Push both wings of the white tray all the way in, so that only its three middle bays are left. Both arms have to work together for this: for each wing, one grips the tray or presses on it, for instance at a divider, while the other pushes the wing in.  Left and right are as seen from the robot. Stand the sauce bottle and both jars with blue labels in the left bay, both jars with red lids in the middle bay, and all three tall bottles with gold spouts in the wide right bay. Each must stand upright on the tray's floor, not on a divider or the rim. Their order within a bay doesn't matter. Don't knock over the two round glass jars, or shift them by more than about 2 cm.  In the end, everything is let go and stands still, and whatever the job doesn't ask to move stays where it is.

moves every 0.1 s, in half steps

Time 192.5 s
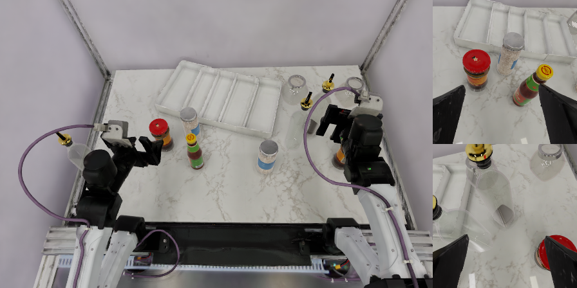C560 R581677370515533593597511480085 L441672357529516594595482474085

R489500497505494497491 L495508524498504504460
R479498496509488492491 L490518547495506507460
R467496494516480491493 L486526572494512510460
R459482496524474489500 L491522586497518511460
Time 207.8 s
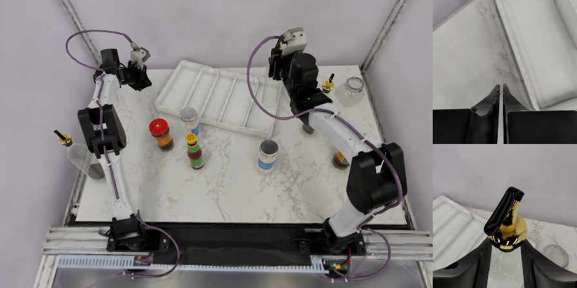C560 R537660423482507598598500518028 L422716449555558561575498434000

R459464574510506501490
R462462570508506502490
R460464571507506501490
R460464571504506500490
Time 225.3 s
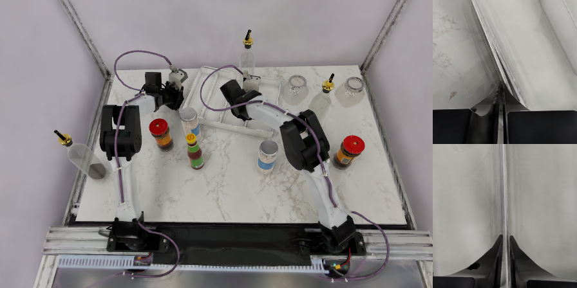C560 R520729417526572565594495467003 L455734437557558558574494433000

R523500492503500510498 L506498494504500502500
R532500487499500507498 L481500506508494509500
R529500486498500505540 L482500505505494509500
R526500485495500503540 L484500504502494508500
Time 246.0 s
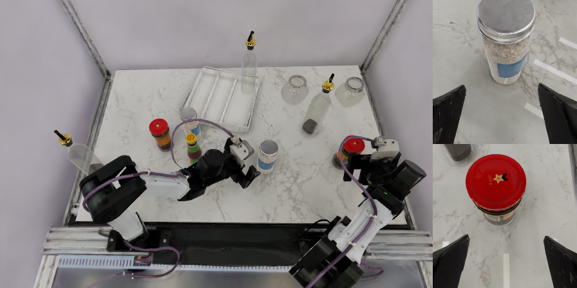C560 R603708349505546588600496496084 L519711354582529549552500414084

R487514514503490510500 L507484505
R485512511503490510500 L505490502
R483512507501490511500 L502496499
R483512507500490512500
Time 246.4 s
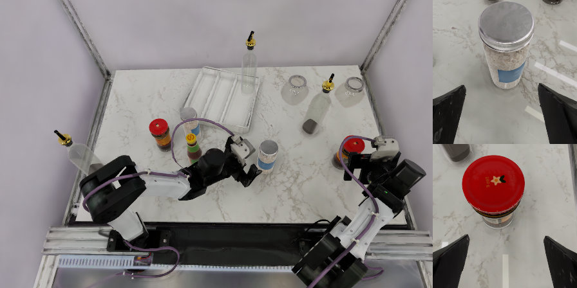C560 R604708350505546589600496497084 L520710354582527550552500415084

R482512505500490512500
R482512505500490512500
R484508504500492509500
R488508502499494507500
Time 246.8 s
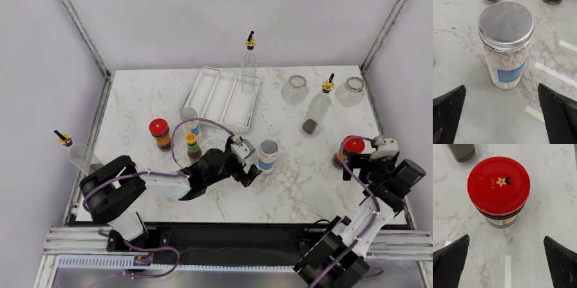C560 R602709350501546589600499500084 L520710354582527550552500415084

R491506500
R496502500
hold
hold
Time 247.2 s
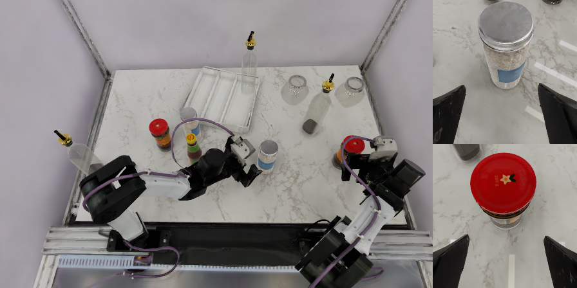C560 R601710351498546589600501501084 L520710354582527550552500415084

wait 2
L515504506
L527508512
L543512519
L549524521
L548526523
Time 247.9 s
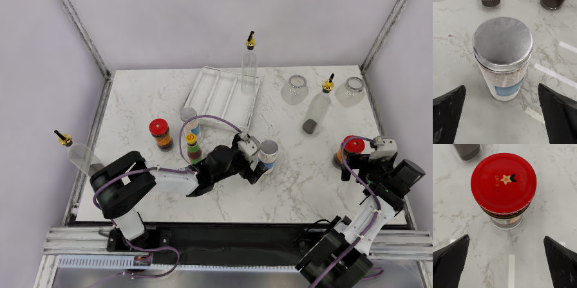C560 R601710351498546589600501501084 L526711357583527550551500414084

L548524523
L544520525
L543518524
L534518520
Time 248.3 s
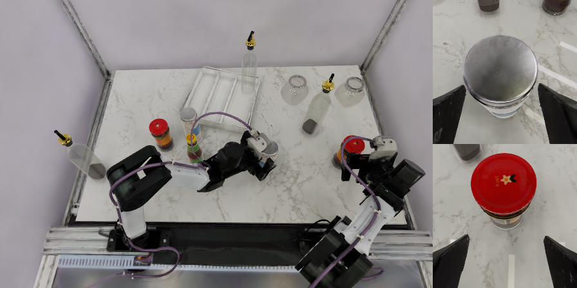C560 R601710351498546589600501501084 L533713361582527550551500414084

L528516516
L515514510
L507512505
L504510502
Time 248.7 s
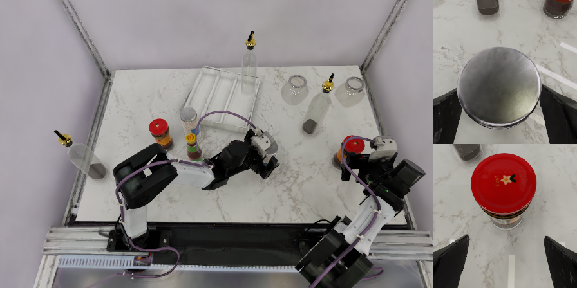C560 R601710351498546589600501501084 L535713362582527550551500414084

L504508502
L504510502
L501508502
L500506500
hold
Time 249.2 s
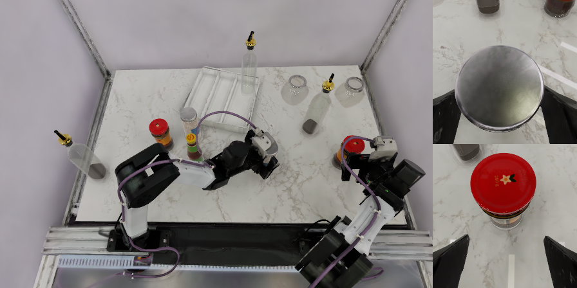C560 R601710351499546589600501501084 L536714363582527550552500414084

L500500500499500498460
L500502500500500500460
L500502500500500500460
L498504501500500500460
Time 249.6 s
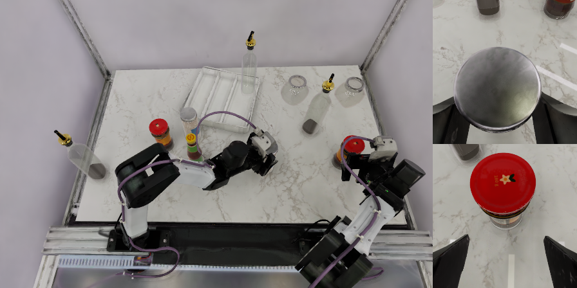C560 R601710351499546589600501501084 L536714363582527550552500415059

L497504499500500500460
L499504498500500500460
L497490499
L497478499
L497456499
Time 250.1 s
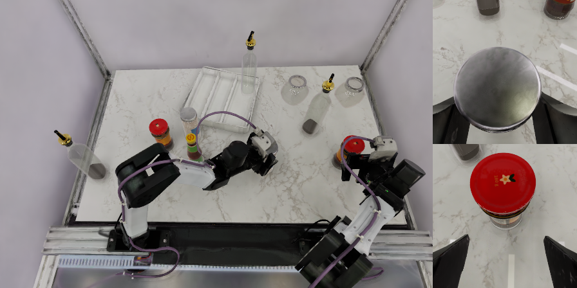C560 R601710351499546589600501501084 L536714363582527550552500415059

L499434498
L497412499
L500390500
L505376504505500493490
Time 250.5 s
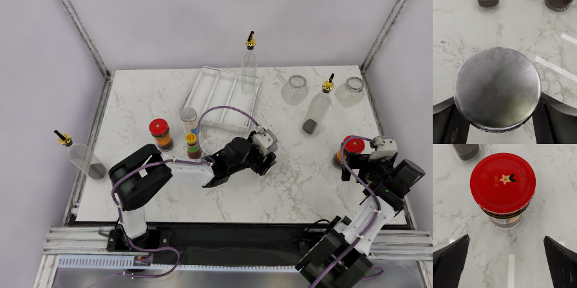C560 R601710351499546589600501501084 L534712362580534549552500414059

L508368507508500486490
L507386505510500485490
L506408503508500486490
L504426502508500486490
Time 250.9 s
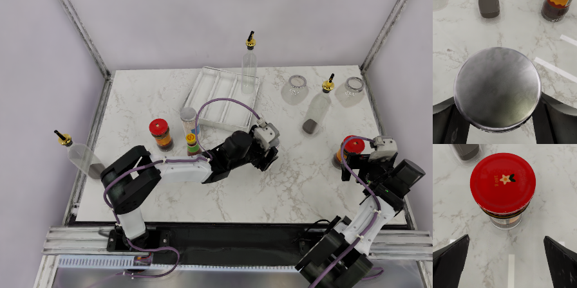C560 R601710351499546589600501501084 L535706362580535549552500414059

L506430503508500486490
L508424507509500483490
L510422506511500482490
L510424506511500482490
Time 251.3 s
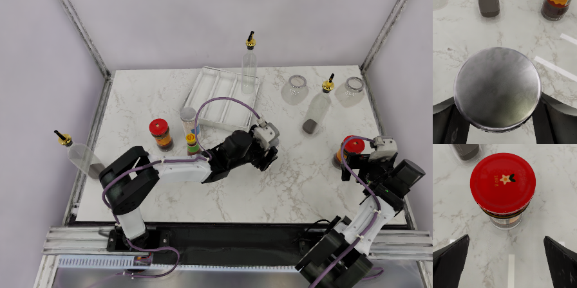C560 R601710351499546589600501501084 L535703362581534549552500414059

L510436506510500485490
L507460505506500490490
L505488504
L503506501
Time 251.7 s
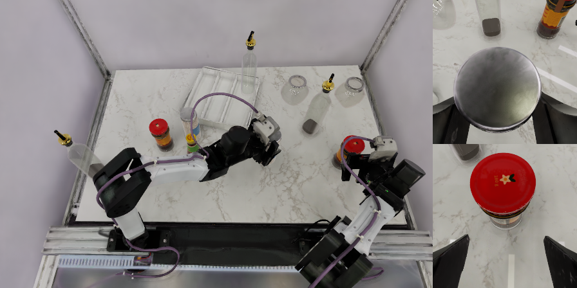C560 R601710351499546589600501501084 L536695363582527550552500414059

L500510500
L500510500
L500510500
L500512500
L500512500
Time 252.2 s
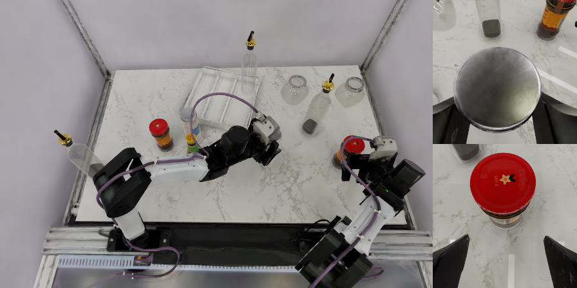C560 R601710351499546589600501501084 L536695363583526550552500414059

L500514500
L499514498
L499514498
L499514498
L499514498
L497512499
L497510499
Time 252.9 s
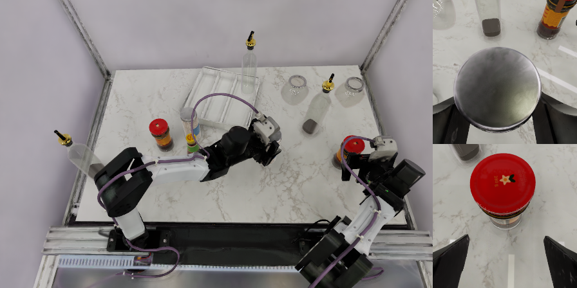C560 R602710351499546589600501501084 L536696363582527550552500414059

L497506499
L497504499
L488502516
L479498535499496503490
L465492559499494503490
L455488578498492501490
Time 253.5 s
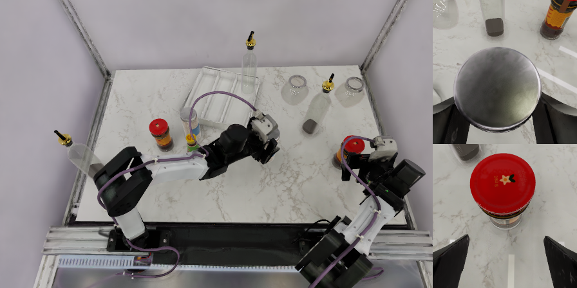C560 R602710351499546589600501501084 L534696366582527551553499415059

L453484584501492502490
L456480585501494502490
L465474580503496501490
L467472579
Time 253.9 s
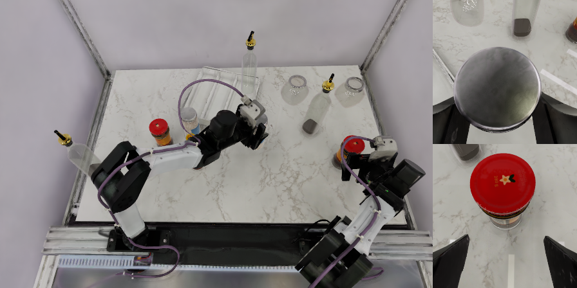C560 R602710351499546589600501501084 L526695379578527557559499419059

L462476583501498502490
L459478585501498502490
L460480583501496502490
L459484581
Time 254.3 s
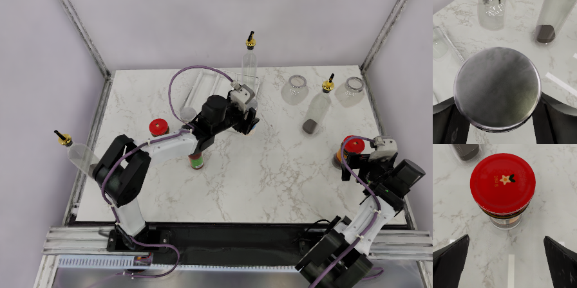C560 R602710351499546589600501501084 L519694392575527560563499422059

L459484581501498502490
L459484581501498502490
L458482584501498502490
L458482584501498502490
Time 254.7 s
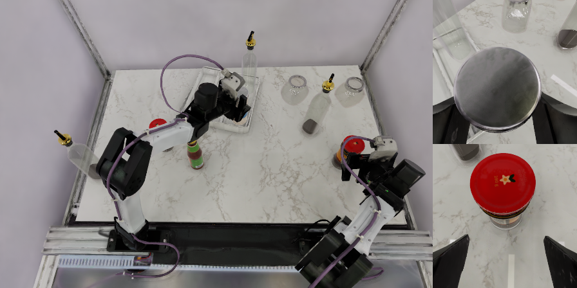C560 R602710351499546589600501501084 L513693405572527564566499425059

L460482583501498502490
L457484582501498502490
L456486580499498503490
L456486580498498501490
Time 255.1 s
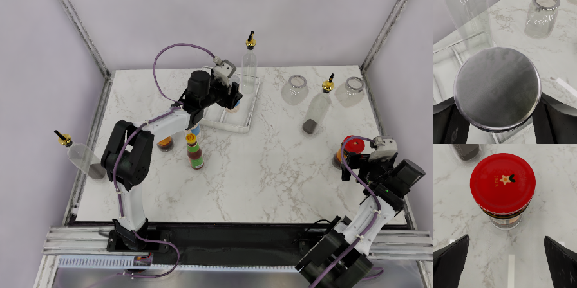C560 R602710351499546589600501501084 L506693418569527567570499428059

L454486581498498501490
L452486582500496500490
L453486579
L453486579499498503490
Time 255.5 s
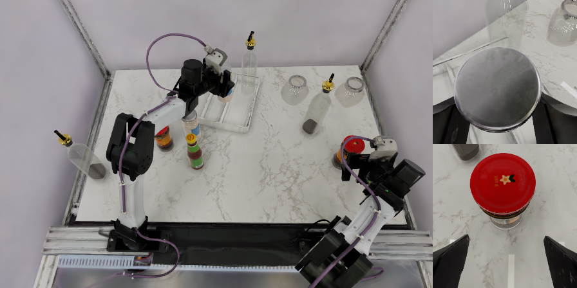C560 R602710351499546589600501501084 L500693431566526570573499431059

L454484581499498503490
L453484579499496503490
L453484579499496503490
L450488579498496501490
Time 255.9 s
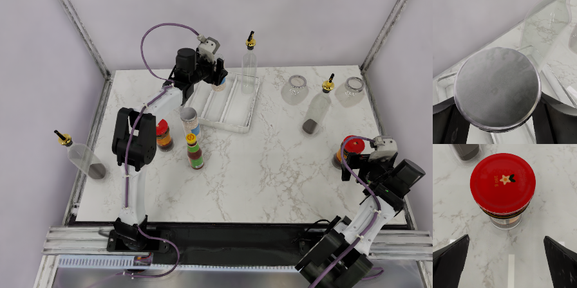C560 R602710351499546589600501501084 L494693445563526573576499435059

L452488578497496502490
L449492577497496502490
L447496576497496502490
L452498569
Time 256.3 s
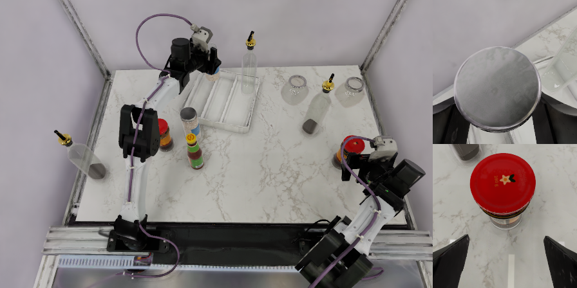C560 R602710351499546589600501501084 L487693458560525576579499438059

L455510555495498503490
L461520545495500503490
L473516522495502503490
L483504507
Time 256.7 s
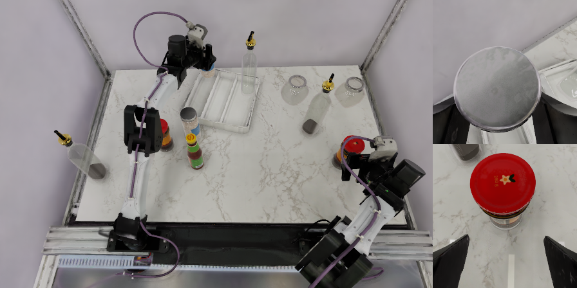C560 R602710351499546589600501501084 L483698466557527577580499441059

L489490497
L492474498
L492472498
L492472498
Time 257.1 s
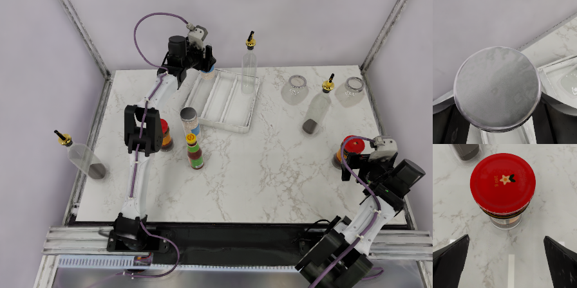C560 R602710351499546589600501501084 L483699465558528576580498440059

L490494499
L491518500
L491544500
L495564498
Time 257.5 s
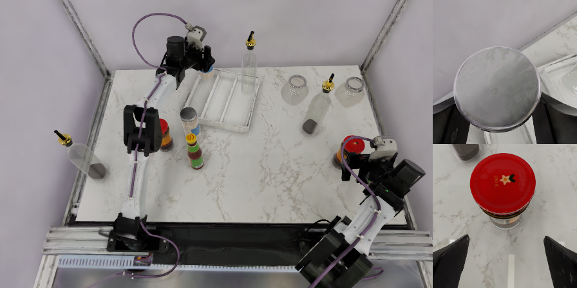C560 R602710351499546589600501501084 L482701466559528576579499439059

L499556498
L500548500
L500540504
L499544503
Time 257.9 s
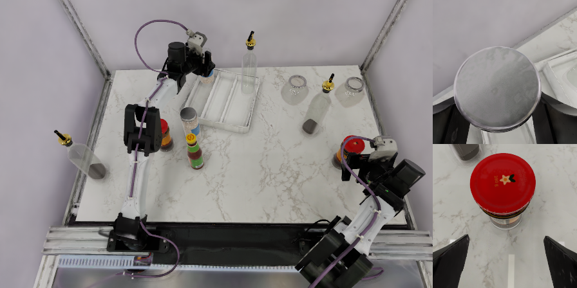C560 R602710351499546589600501501084 L482706465559528576579499439059

L500550500
L497554499
L497550499
L499546498
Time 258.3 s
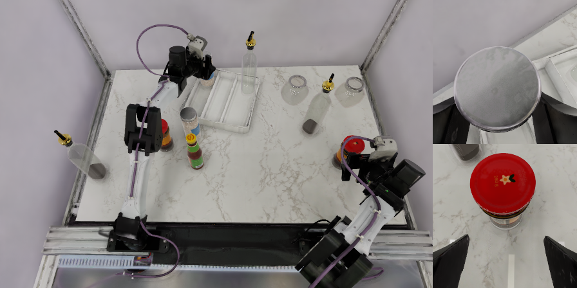C560 R602710351499546589600501501084 L482710465559527576579499439059

L499544498
L499544498
L499542498
L498538497
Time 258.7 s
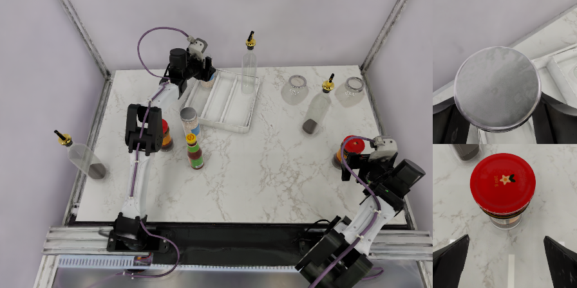C560 R602710351499546589600501501084 L482712466559527576579499439059

L498534497
L498528497
L498526497
L498528497
